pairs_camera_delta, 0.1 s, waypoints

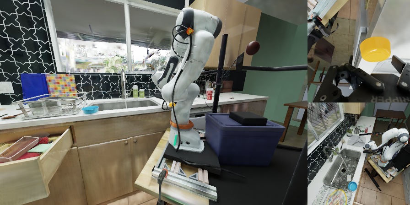R 191 4 1013, 54 72 44, -46 -18 87, 88. Camera 266, 0 -97 -22

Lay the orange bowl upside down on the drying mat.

position x=-1 y=+13 z=+10 rotation rx=+1.4 ry=-0.6 rz=-0.2 grip=-1
